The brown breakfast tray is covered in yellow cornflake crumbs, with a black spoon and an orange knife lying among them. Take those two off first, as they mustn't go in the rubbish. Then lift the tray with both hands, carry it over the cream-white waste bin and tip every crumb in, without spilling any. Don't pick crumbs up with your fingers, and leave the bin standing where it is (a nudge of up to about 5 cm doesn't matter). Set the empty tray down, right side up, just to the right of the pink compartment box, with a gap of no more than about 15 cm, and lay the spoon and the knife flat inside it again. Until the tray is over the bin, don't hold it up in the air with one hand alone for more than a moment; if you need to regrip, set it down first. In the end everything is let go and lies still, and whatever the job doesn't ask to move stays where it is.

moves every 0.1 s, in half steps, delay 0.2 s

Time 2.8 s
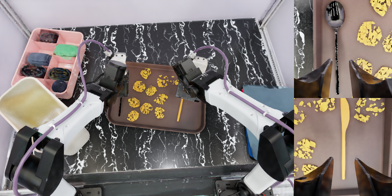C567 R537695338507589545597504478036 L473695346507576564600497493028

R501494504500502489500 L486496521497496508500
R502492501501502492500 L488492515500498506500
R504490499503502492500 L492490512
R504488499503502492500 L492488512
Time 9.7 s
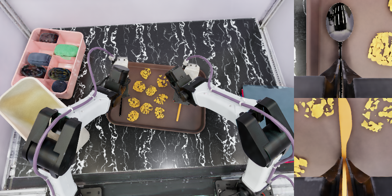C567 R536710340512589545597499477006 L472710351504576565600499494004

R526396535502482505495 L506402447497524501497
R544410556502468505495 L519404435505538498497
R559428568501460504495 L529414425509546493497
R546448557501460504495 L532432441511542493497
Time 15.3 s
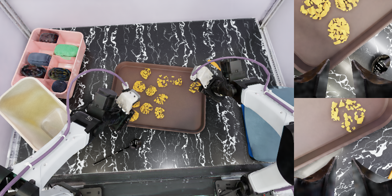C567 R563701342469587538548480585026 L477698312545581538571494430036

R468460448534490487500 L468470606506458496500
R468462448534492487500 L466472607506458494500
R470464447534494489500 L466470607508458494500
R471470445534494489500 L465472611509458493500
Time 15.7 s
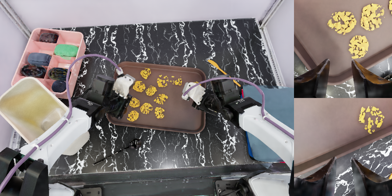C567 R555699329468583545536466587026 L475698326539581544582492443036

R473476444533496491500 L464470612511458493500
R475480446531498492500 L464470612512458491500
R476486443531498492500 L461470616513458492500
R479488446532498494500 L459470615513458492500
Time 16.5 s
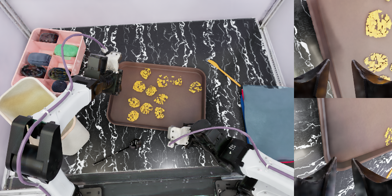C567 R542699304464576553509446584026 L467700349528581552595487471036

R500490483522508504500 L474464573515474495500
R499488485521508506500 L471466570514474497500
R500484494519510507500 L473466565513476498500
R500482500518512509500 L474464561515478499500
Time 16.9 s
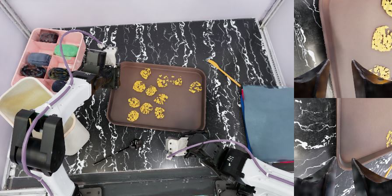C567 R541700299463574556504441581026 L465701354525580554596485478036

R501484503516512508500 L475464557515480499500
R502484501516510508500 L474464554513482498500
R501484498516510508500 L474464554513482498500
R500484500516510508500 L474464554515482499500
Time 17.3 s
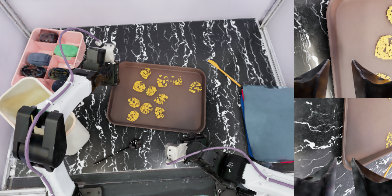C567 R540701296462572558502438578026 L464701357523580555597484483036

R502482507514512507500 L477464545513484498500
R504482512512514508500 L479466541513486500500
R507482515510514508500 L481464540513486500500
R505482515510514508500 L481462540515486501500
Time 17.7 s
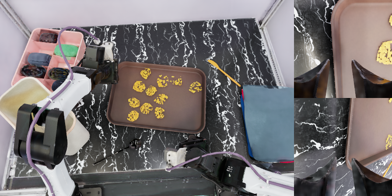C567 R539701294461571559500436577026 L463701359522580556598484485036

R505482515510514508500 L480464538513488500500
R506482513510514508500 L480464538513488500500
R504484512510512508500 L483468534513490500500
R504488508507508505500 L488478521508492501500
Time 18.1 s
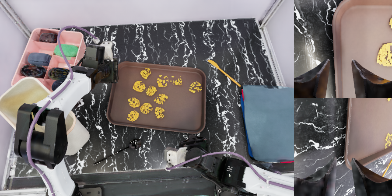C567 R539701294461570560502435576026 L463700361521579558598484487036

R502494505506504502500 L495492509
L501496503
L502496501
L504496501
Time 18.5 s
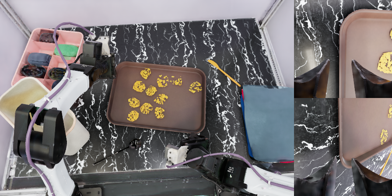C567 R540699296462567564507433574026 L460697364518577561598485490036

L504496501
L504496501
L504496501
hold
hold
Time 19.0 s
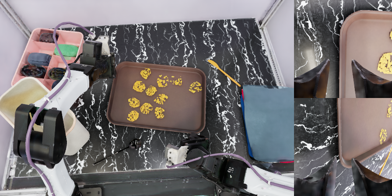C567 R540699296462566565507432573026 L460697365518577562598485491036

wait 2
R499512502498500499500 L505512498
R499522504 L508524496
R500532511 L508538496
R501538520 L507554492
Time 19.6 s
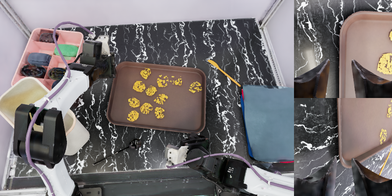C567 R540699296462566565508432573026 L460697365518576562598485491036

R499534525 L507568486
R494528528 L509574482493500502500
R489514519501496504500 L508558484493500502500
R486510516502496505500 L508548484
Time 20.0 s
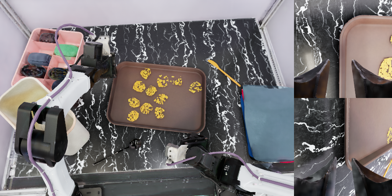C567 R542705297465568565507433574026 L461699367518574564598484490036

R488508517502496505500 L507542486
R493510514 L504540484
R497512514 L505548480493500502500
R495512513 L503550480491500501500
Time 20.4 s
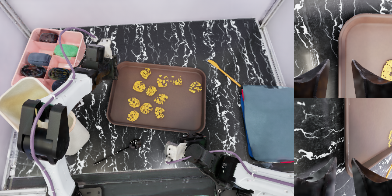C567 R541708300464567565508432573026 L462703367519574565598484490036

R494510511 L504548478491500501500
R497514509 L504548478493500502500
R497516508 L504548478493500502500
R501518504 L503546480493500502500
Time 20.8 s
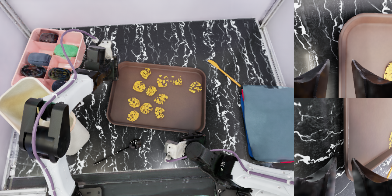C567 R541709301463566566508432573026 L462705367519574564598484490036

R504518501 L503540480493500502500
R508518496493498495500 L503536480493500502500
R510518495491498495500 L503532480493500502500
R510518495491498495500 L503530480493500502500
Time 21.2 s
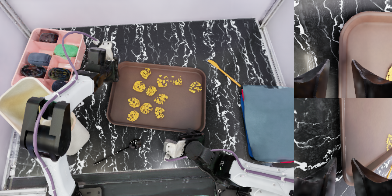C567 R539709303461563567509430571026 L462707367519574565598484490036

R510518495491498495500 L502532477491500501500
R511518493494500494500 L501530479491500501500
R510518491494500494500 L501522485493500502500
R510518491494500494500 L500510494
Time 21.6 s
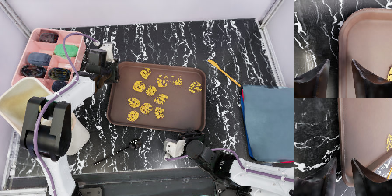C567 R539709303461563567510431572026 L462709366519575564598484490036

R512518491494500494500 L499506496
R512518491492500493500 L499506496
R512518491494500494500 L499506496
R510518489492500493500 L499506496
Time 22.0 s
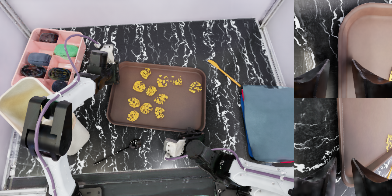C567 R539709304461563567510430571025 L462710365518576563598485490036

R510518489492500493500 L499506496
R510518489492500493500 L499506496
R510518489492500493500 L499506496
R510518489492500493500 L499506496
R512518490492500493475 L499504496498500499463
R512518490492500493475 L499504496498500499463
R509512493496500494484 L499504496498500499475
R507510492495500496495 L493504491497500503488
R507510492495500496495 L493502491497500503488
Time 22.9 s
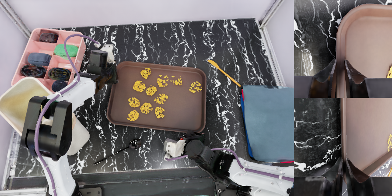C567 R540710303461564566508431572006 L463710365520575563598483490013

R507510492495500496495 L493502491497500503488
R506510494 L493502491
R506508494 L493502491
R506508494 L493502491
R505508493 L493502491
R505508493 L493502491
R506508494 L493502491
R506508494 L493502491
R505508493 L493502491
R498480499498500499495 L493474495499500502490
R494452506501500498495 L491448501501500498490
R482412515503500497495 L478408507503498497490
R469376527510496495495 L460368516508496496490
R460350541519496494495 L451330525515496495490
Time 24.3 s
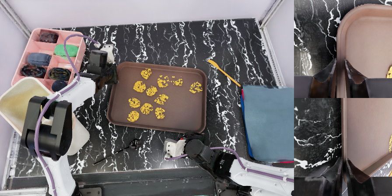C567 R540709302462567564508433574006 L464710365521576562598481491013

R461370543522496497495 L457336531523498495490
R471400539525496501495 L472346541531500496490
R472388543528496499495 L476328549536502494490
R478402539528496499495 L483346547536502494490
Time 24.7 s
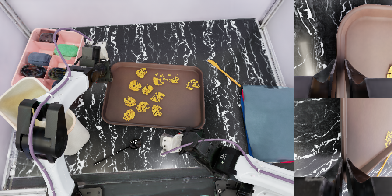C567 R537697304465570562505436576006 L458704362519580556598480496013

R476404538528496499495 L486350550538504495490
R479422535528496504495 L491362550540504495490
R474390542532494501495 L484330552543502494490
R474392542532494501495 L486332552543502494490
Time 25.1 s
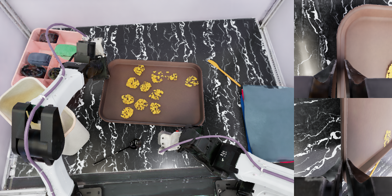C567 R536693305466571562503435576006 L456700362520581556598478497012

R474396542531494503495 L487334553543502494490
R478414537530494504495 L491348550542502496490
R474388542531494503495 L482324551544502495490
R473390539531494503495 L484330550543502494490
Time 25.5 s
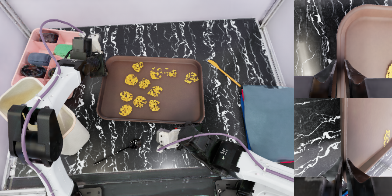C567 R535688306467571563502434575006 L455695364520580557597477497012

R476394538531494503495 L485334548543502494490
R477416534530494504495 L488350545542502496490
R476386538531490503495 L480326544544500497490
R476388538531492503495 L483330543542500496490
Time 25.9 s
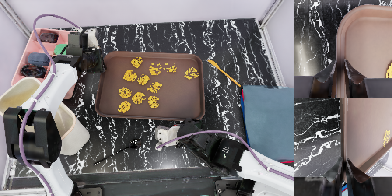C567 R534683308468570564501432574006 L454690365521578559597476497012

R476394536531492503495 L483334543542500496490
R478414531528492504495 L485354537541500498490
R475386535529490502495 L478328537542498496490
R476388536529490502495 L480332538542498496490
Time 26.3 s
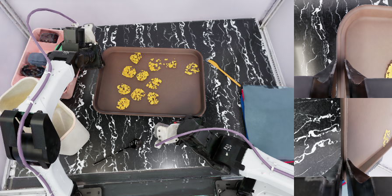C567 R533677309468569566500431572006 L454684367522577560597475497012

R477394534529490502495 L481338536542498496490
R476378536530486500495 L475326529541496498490
R481396529526488499495 L479356524533496497490
R480360538527486497495 L476326525536494496490
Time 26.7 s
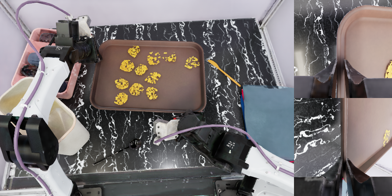C567 R532670311468566567500429570006 L452675369523573564596473496012

R480384531527486497495 L479350522533496497490
R476362532527484495495 L469332514534492495490
R479390524525484496495 L474360512531494496490
R474362525526482492495 L466338507532492494490
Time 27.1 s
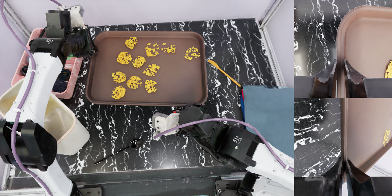C567 R531660314467565569498427568006 L450663370523570567596472497012

R463348521529480491495 L450324497534490493490
R466366518528482493495 L456340497534490495490
R457360512529482491495 L448336492534490495490
R441368498528482493495 L432346478531490496490
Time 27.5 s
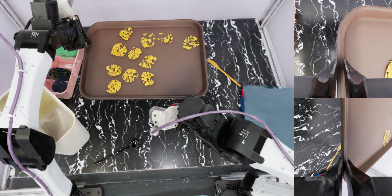C567 R529649316467564569495426567006 L447653370523568569595470499011

R448382496526482492495 L443362482531492496490
R437384492528482493495 L428362474531492496490
R435402485526482492495 L429382468529494497490
R425400479526482492495 L419382465530496498490
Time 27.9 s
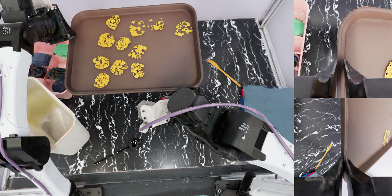C567 R522635317466562571490423563006 L437639368521564574594466503011

R420410480525484494495 L414388463532496499490
R426428476527482495495 L418404456535496502490
R437438475527484495495 L430414458538496501490
R449446477528484493495 L444426461538496501490
